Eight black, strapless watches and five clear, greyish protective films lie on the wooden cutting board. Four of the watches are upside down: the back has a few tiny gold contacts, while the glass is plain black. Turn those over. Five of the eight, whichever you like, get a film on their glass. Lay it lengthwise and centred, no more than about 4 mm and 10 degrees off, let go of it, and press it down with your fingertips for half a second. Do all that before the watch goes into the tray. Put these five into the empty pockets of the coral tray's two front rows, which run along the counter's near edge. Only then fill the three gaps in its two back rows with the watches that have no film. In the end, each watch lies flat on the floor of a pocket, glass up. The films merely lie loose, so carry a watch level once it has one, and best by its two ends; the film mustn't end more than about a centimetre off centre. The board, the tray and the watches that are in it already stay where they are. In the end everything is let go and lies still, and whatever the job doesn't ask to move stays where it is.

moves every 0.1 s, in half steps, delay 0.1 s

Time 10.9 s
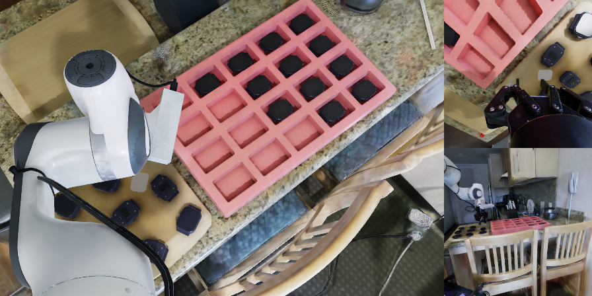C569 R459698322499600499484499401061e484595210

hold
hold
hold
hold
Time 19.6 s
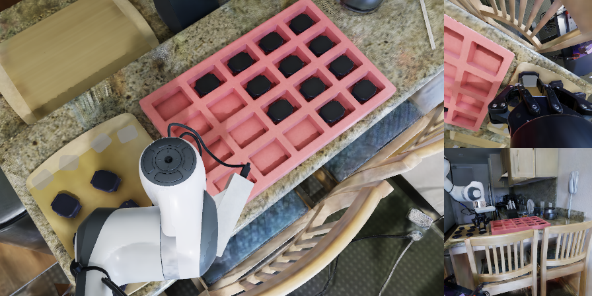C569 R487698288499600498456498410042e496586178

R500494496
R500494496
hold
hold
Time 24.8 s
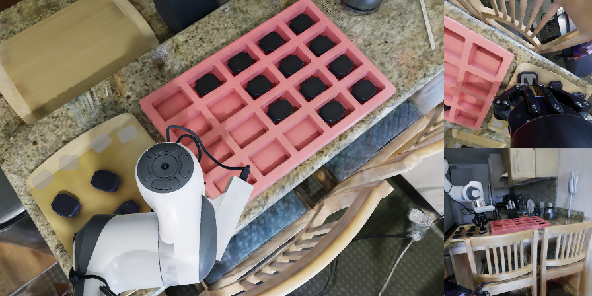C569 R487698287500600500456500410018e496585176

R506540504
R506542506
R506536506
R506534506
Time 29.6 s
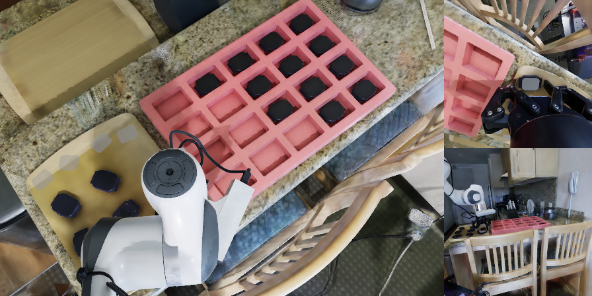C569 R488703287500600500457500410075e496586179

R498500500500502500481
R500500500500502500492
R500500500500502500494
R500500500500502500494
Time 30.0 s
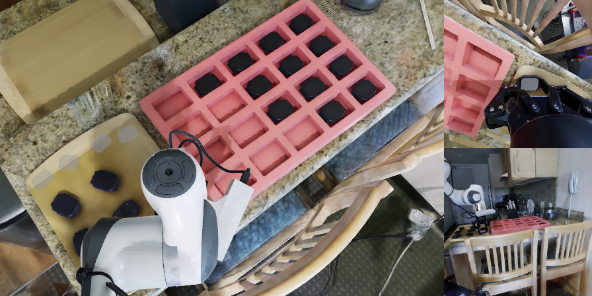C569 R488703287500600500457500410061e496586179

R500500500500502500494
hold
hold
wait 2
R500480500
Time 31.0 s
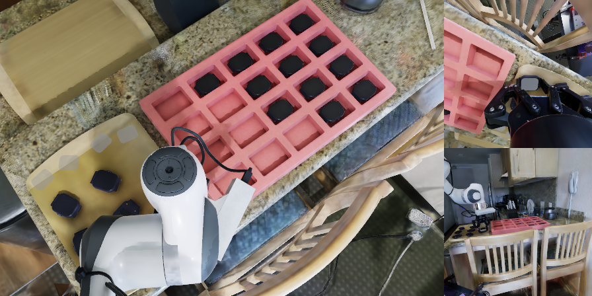C569 R488700289500600501452501412061e496586178

R575446549496538500490
R577468549496534500490
R577488553494534500490
R569498553492532499490
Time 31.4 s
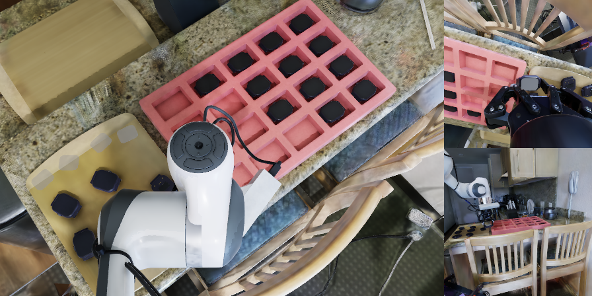C569 R498692296500600503437502423061e497586180

R559500550492530499490
R539500539492522501490
R530502534492518501490
R524502528494516502490
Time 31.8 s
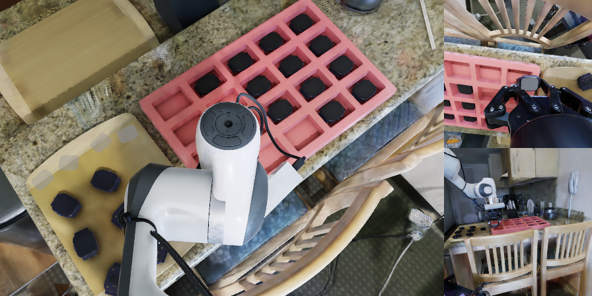C569 R507693301501600503427503432061e497587186

R524502524494514502490
R523502520494514504490
R517500515496510504490
R509504511496508504490
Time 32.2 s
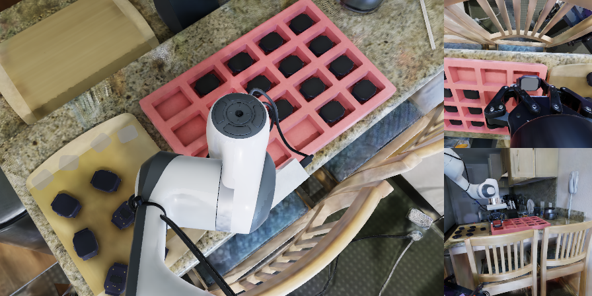C569 R511694305501600502422502438061e496587191

R503506508496504502490
R502510506
R501512508496502502490
R501508508
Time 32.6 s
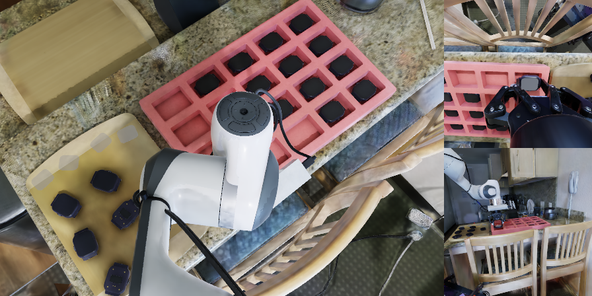C569 R512696305501600501420501440061e496588193

R501504510
R501498510
R499496510
R499494510
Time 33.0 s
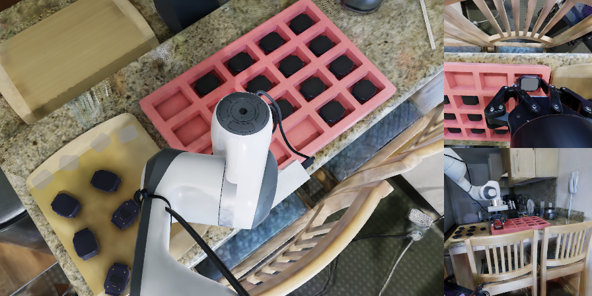C569 R512698305501600500420501440061e496588194

R499494510
R501496508
R500498504
hold
R496500498
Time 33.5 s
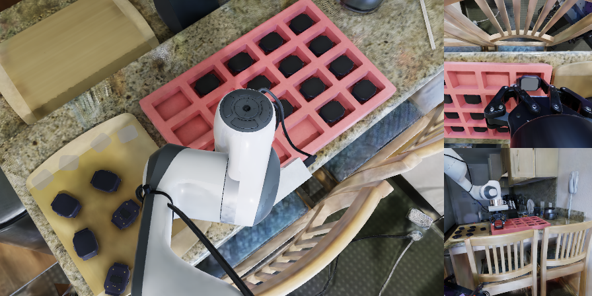C569 R513697307501600500419501441061e496588195

R496498496
R498498496
R500498496
R500498496
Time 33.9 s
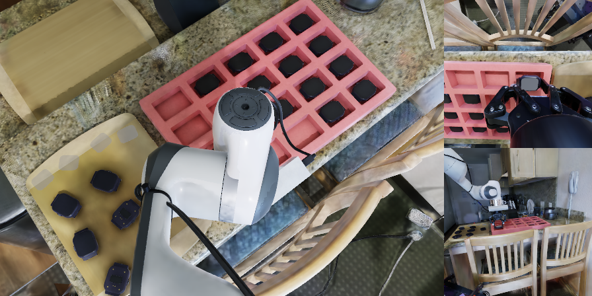C569 R512697307500600500420500441061e496588195

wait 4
R500506500
R500512500
R500516500
R500522500
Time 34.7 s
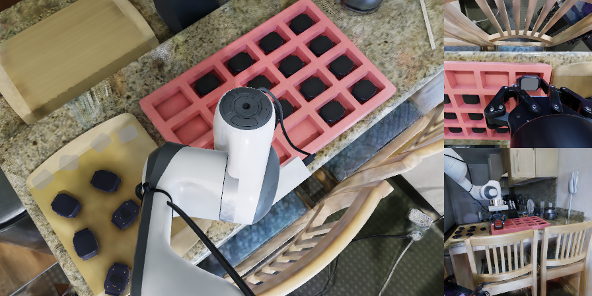C569 R512697307500600499420500440061e496589196

R500526500
R500522502
R502518502
R502512504
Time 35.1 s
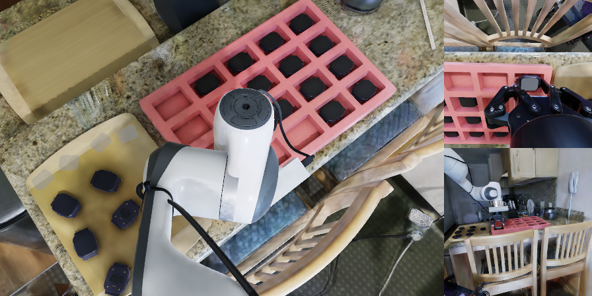C569 R512699306500600498420499440061e496589197

R502510504
R502508504
R502508506
R500508502
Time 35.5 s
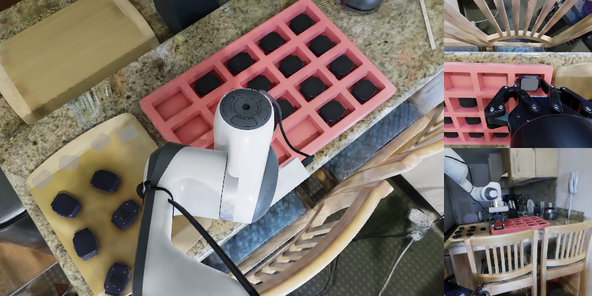C569 R512700306500600498420499440061e496589197

R500508500
R500504498
hold
hold
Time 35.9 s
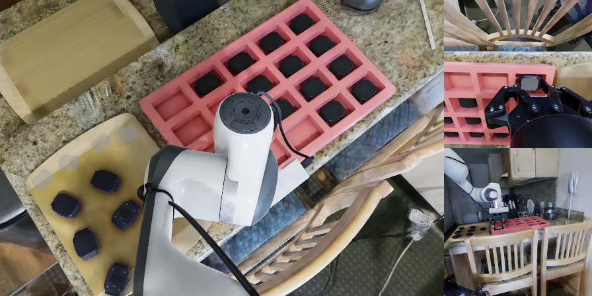C569 R512701307500600499420500440061e496589197

hold
R500498500502502500514
R500496500502502500505
R498480500502502500505
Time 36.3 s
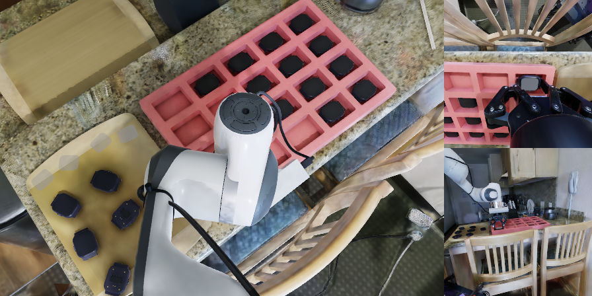C569 R512701307500600499420500440061e496589197

R498462500
R472450502500510500500
R446444504498516500500
R444454502496516500500
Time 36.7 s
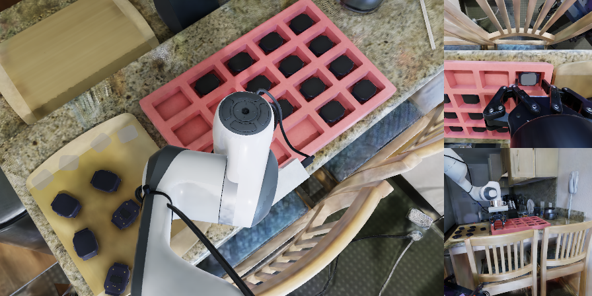C569 R512698307500600501420501441066e496589196

R430466503494516500500
R422478505494518498500
R411484506494520498500
R405488508494522498500
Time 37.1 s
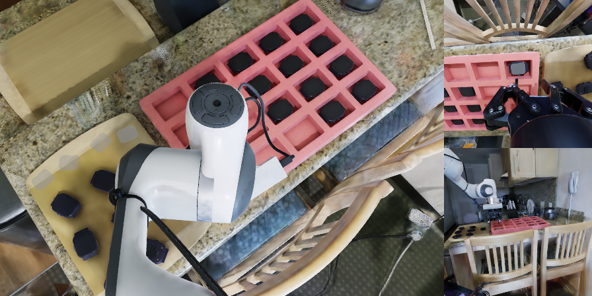C569 R500693309499600503415500447066e495588193

R405490508492522497500
R409492510492522497500
R409494512492522497500
R409498516492524495500
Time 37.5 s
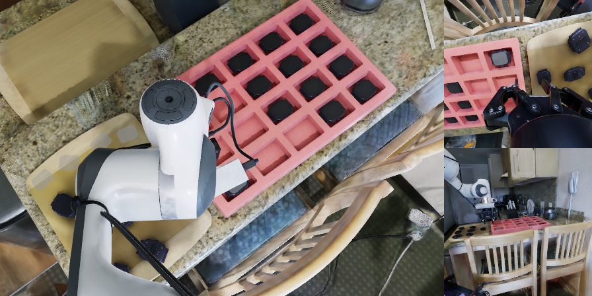C569 R485692310498600503411500455066e492588194

R409500516492524495500
R409500518492524495500
R409500518492522495500
R411498518492522495500
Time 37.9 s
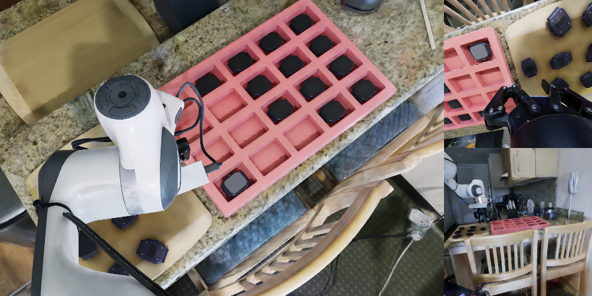C569 R470692311498600503406499465066e490589196

R411498518492522495500
R408500520492524495500
R408500520492524495500
R406500520492524493500
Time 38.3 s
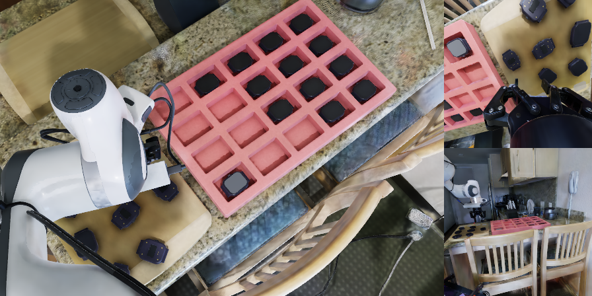C569 R456692313497600503403498474066e486590200

R406500520492522493500
R408500520492522493500
R408502520492522493500
R410504522494524494500
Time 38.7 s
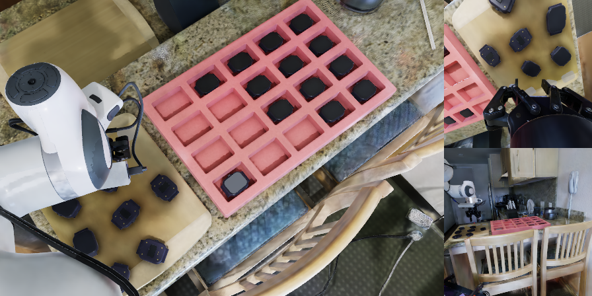C569 R441692315497600502401497483066e482593204

R410506522495524492500
R414516520495522492500
R423524519495520492500
R437528520495518490500
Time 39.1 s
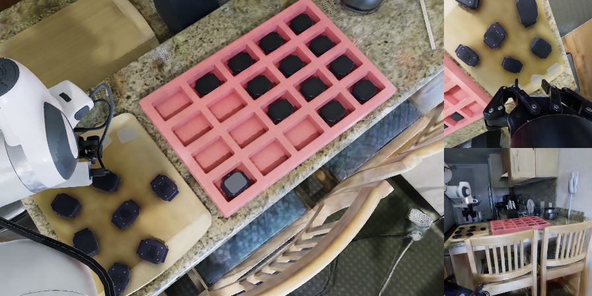C569 R426693317496600502400496493066e478596209

R459524517495514490500
R479528515495512490500
R495530512497508490500
R501530508497506490500
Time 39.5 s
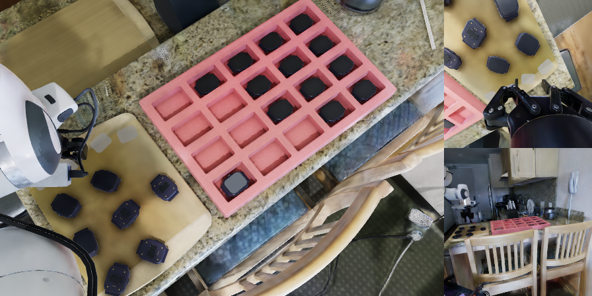C569 R419697318496600501400496499066e474599214

R504528506497506490500
R501522508499506490500
R501520510501504490500
R501520510501504492500
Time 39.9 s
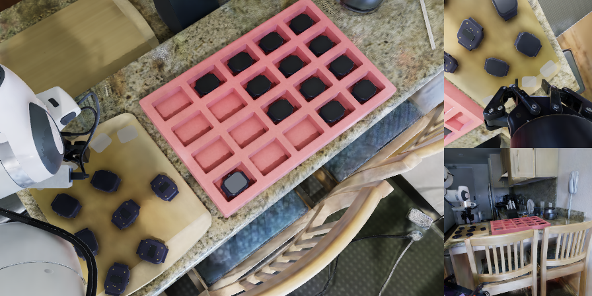C569 R419700318496600499400496501066e473600215

R501522510503502492500
R501524510503502492500
R501520508501502492500
R504516504501502490500
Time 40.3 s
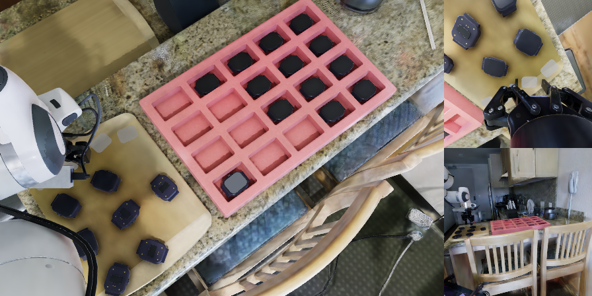C569 R419703318496600499400496501066e473601216

R504510504501502492500
R504506504501502492500
R504504504503502492500
R504504504503502492500
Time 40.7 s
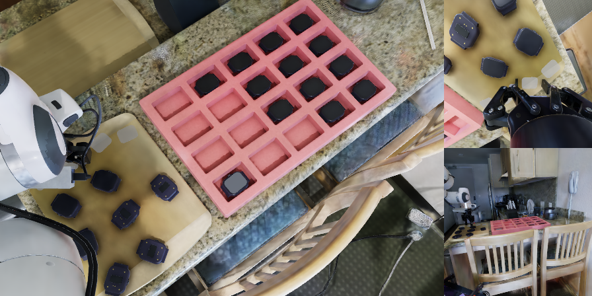C569 R419704318497600499400497501066e473601217

R502504504501502492500
R502504504500502494500
R502502504
R504500504
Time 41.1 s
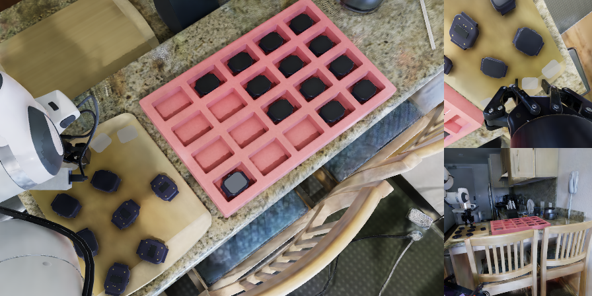C569 R419705319499600500400499502066e472602217

R504498504
R504498500
R504498498
R502498496
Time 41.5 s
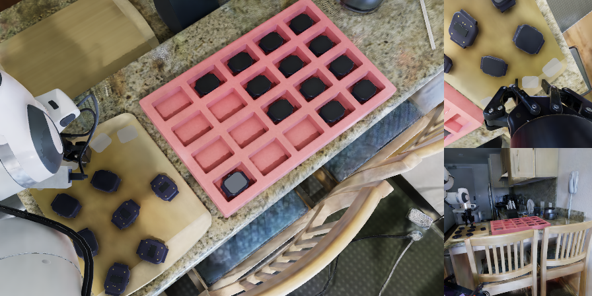C569 R419705319500600500400500502066e472602217

hold
hold
hold
hold
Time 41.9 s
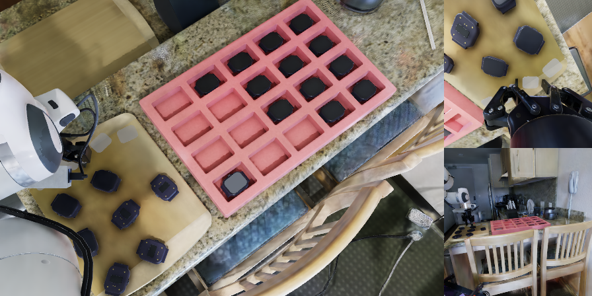C569 R419705319500600500400500502066e472602217

hold
R500502500
R500506500
R500506500
R500504500
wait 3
R500502500500500500464
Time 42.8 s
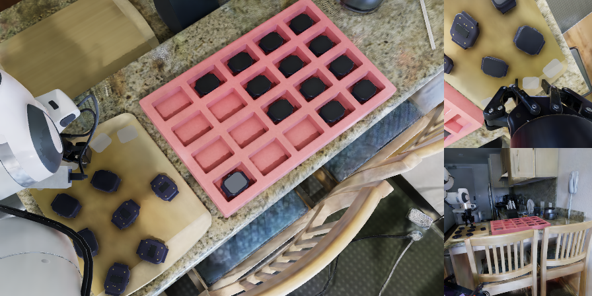C569 R419705319500600500400500502066e471602217

R500502500500500500464
R500502500500500500467
R504506498500500500477
R506508496498500500488
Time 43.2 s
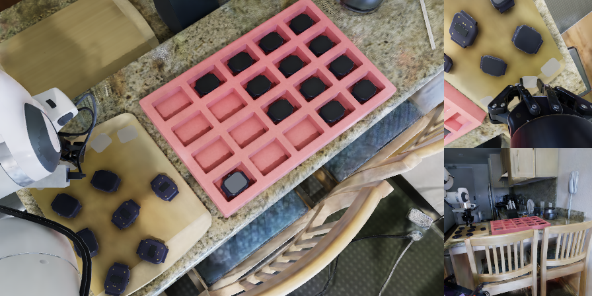C569 R418704320500600500400500502042e471602217

R506508496498500500488
R506508496498500500488
R506508496
R506508496
R506508496
R506508496
R506492496
R506476496
R519452489498510500490
R529430484500518500490
R552432469500526500490
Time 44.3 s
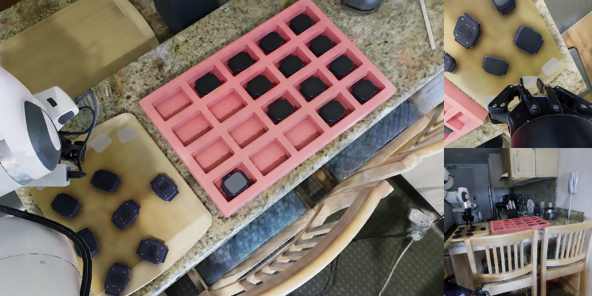C569 R420702320501600500400501504042e472602216

R569442455500530502490
R576462445500530502490
R576480439500528502490
R568490438500526504490
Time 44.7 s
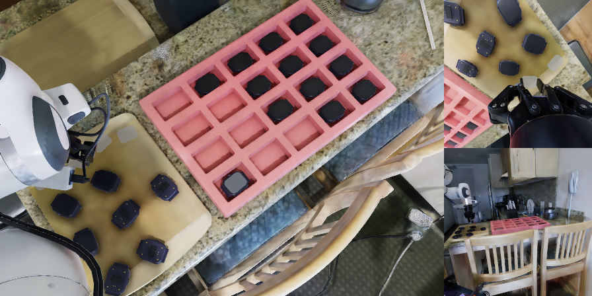C569 R429695317502600500402502517042e476597211

R556494446500522504490
R539496457502516504490
R528502466504514506490
R520508471504512506490
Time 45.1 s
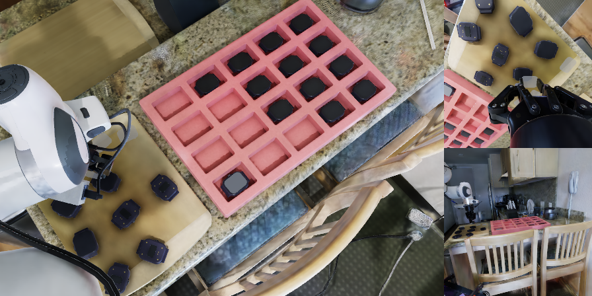C569 R437694311503600498404503527042e479594206

R516512475504510506490
R511510479504508506490
R507510484504506506490
R503510486504506506490
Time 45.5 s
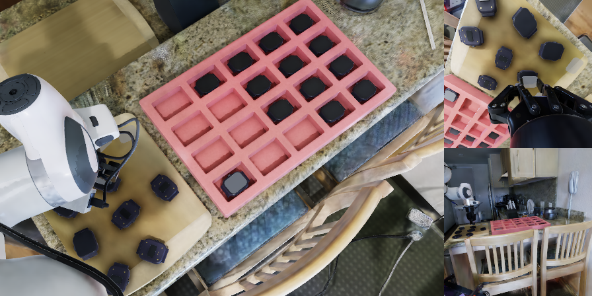C569 R440696310503600498405503530042e480593204

R499512488504504506490
R497512490504504506490
R497506492504504506490
R497502492504504506490
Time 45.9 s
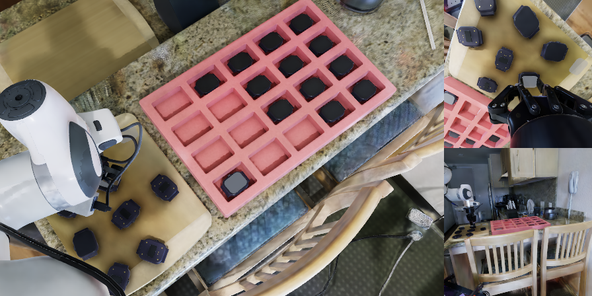C569 R441699309503600498405503531042e481593204

R494498494504502506490
R494498494504502506490
R494498494504502506490
R496498494504502506490
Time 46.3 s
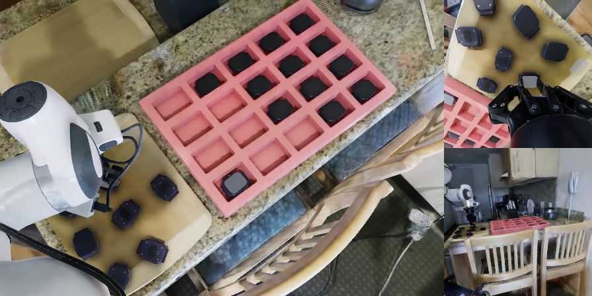C569 R441699309502600499405503531042e481593204

R497496492502502504490
R497494492
R496494494
R496498496
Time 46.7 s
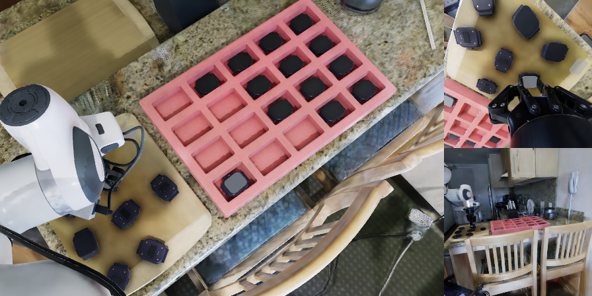C569 R441699308501600500405501532042e481592203

R496500498
hold
hold
hold
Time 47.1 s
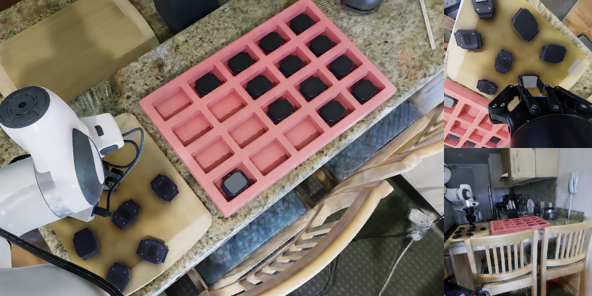C569 R440699308500600500405500532042e482592202

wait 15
R500500506500504500490
R501504508500508500490
R502504506500506500490
R502504504
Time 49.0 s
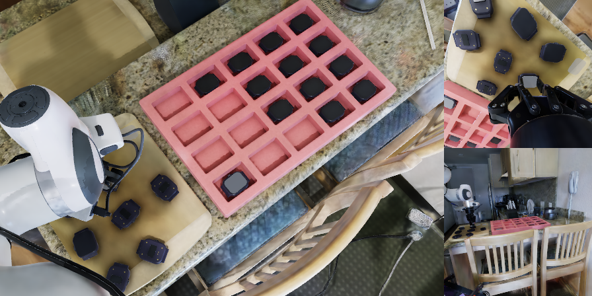C569 R440699308500600500406500534042e481592203

hold
hold
hold
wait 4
R500500500500500500514
